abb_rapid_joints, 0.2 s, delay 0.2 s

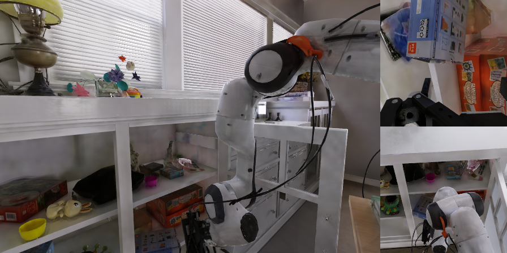R joints 3 71 2 -101 -157 130 -88, 630 -4 -541, 80 -24 -55, 49 -27 83, 87. Camera 210 538 -28, 59 -80 -11, -81 -59 -1
MoveAbsJ [2.6,70.7,1.9,-100.9,-156.9,130.1,-88.2], vmax, fine, tool0;
g_MoveTo 87.2;

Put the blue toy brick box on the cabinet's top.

MoveAbsJ [11.6,88.6,-4.3,-86.6,-160.1,120.8,-87.0], vmax, fine, tool0;
g_MoveTo 87.6;
